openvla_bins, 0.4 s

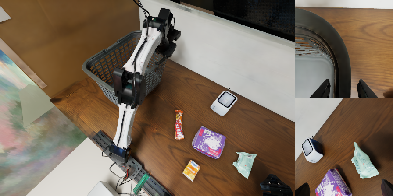R 417 292 458, 54 -27 80, 33 94 10, 75. L 106 -228 728, 36 13 92, 77 52 -37, 31. Camera 755, 0 -56 -83

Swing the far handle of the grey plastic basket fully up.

128 128 128 128 128 128 196 128 128 129 128 128 128 83
